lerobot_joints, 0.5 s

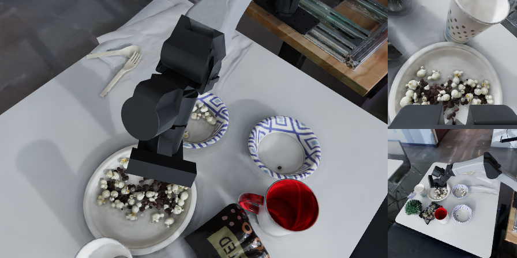R joints 15 144 127 -37 -1 -30, 586 138 62, 58 17 -80, 62 -73 29, 3. Camera 648 329 578, -31 -34 -88, -74 67 0
{"j1.pos": 15.2, "j2.pos": 143.6, "j3.pos": 127.3, "j4.pos": -36.6, "j5.pos": -0.5, "j6.pos": -30.0, "grip.pos": 5}

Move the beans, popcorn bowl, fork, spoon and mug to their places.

{"j1.pos": 14.3, "j2.pos": 149.4, "j3.pos": 129.9, "j4.pos": -31.6, "j5.pos": 1.6, "j6.pos": -24.3, "grip.pos": 1}
